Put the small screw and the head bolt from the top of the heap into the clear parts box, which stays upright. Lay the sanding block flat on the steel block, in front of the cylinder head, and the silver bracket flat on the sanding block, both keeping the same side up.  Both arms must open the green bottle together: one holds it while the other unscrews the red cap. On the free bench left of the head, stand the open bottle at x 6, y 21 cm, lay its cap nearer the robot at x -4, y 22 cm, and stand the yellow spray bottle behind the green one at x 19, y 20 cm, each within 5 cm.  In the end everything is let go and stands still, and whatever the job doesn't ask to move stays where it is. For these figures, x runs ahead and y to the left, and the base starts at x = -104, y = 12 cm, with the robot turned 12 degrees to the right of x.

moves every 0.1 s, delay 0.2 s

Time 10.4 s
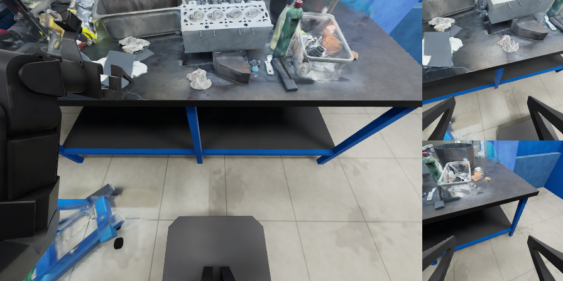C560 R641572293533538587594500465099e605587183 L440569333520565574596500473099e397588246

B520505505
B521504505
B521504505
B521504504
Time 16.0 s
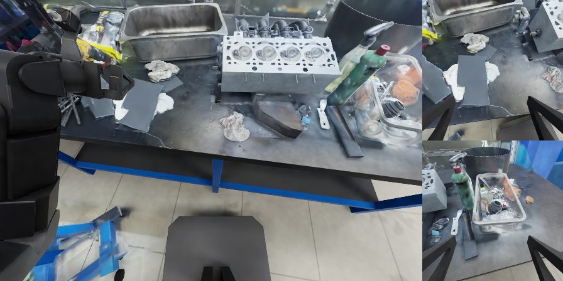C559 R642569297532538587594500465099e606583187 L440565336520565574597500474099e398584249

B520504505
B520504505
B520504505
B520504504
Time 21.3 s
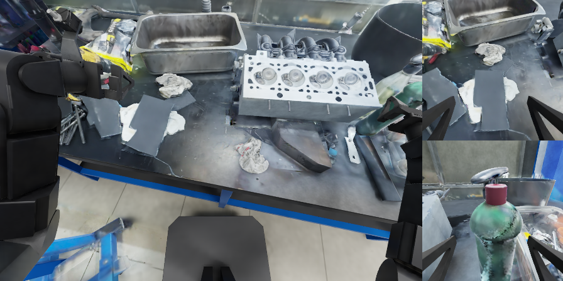C560 R652586330532501595595501468099e608595213 L445565330520564574596500473099e402584244

R506497505
R504497499
R503497499
R503496499500500499460
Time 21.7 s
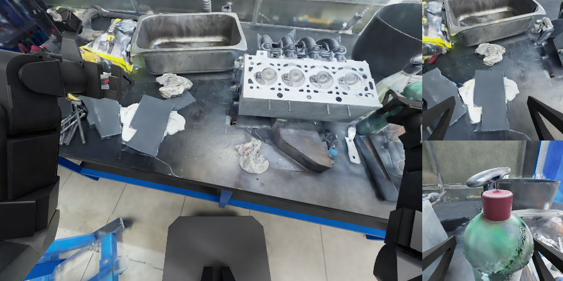C560 R654585335532500595595501468099e610595219 L445565330520564574596500473099e402584244

R503497499500500499460
R502498499500500499460
R500500499500500500460
R500500499499500500460
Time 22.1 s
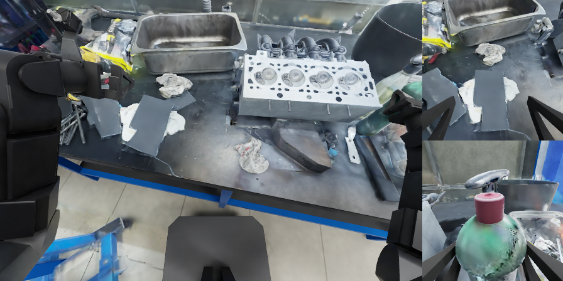C560 R655585335532500595595500468071e610594219 L445565330520564574596500473099e402584244

R500500499499500500460
R500489499
R500481500
R499474500
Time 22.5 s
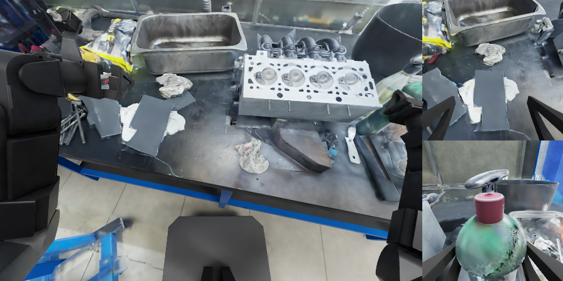C560 R655585335532501595595500468070e610594219 L445565330520564574596500473099e402584244

R498467501503500499490
R498471501504499499490
R499478501505499499490
R501485501503500499490
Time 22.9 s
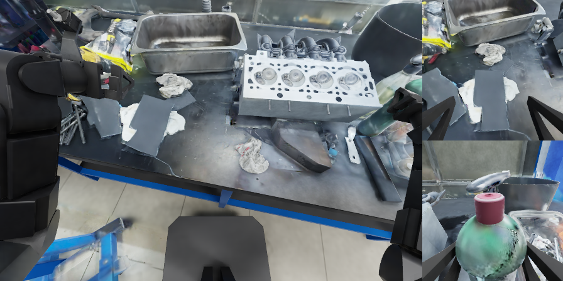C560 R654582335532505595595499468070e611593218 L445565330520564574596500473099e402584244

R500487501
R500487501503500500490
R500487501503500499490
R500488501
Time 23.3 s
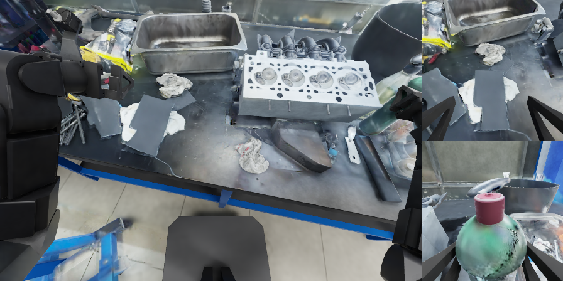C560 R654580335531504595595499469070e612593218 L445565330520564574596500473099e402584244

R500491501
R501493501
R501497500
hold
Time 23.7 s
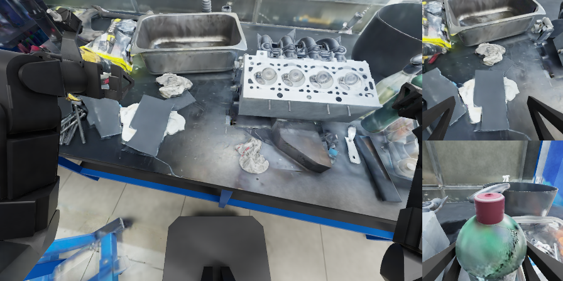C560 R654578335531502595595499469070e612593219 L445565330520564574596500473099e402584244

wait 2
R500483500
R500468500
R499442501 Le484485499
R499429501503500499490 Le479479498
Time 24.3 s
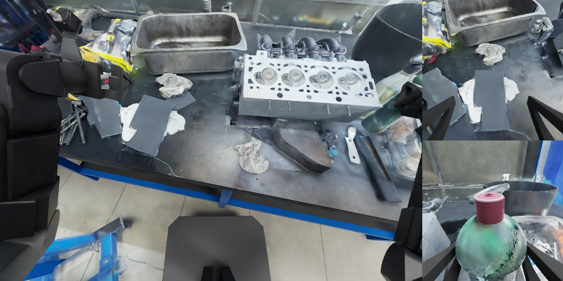C560 R654575335531504595595500469070e613592220 L445565330520564574596500473099e402583244

R493423500504500498490 L498499498500501503500
R488426499503500498490 L503496500
R466443499502494498490 L504498500e485482501
R448457500502490498490 L503499500e481478501
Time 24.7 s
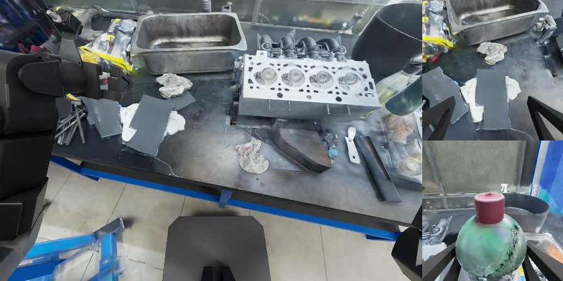C560 R654550335532504595595501468070e618589226 L444565330519565573596502474099e397579243

R434480499501489499490 L497500498499500503500
R427493500501488499490 L498499500
R424503499500487500490 Le486482501
R426504499500488500490 Le483478501
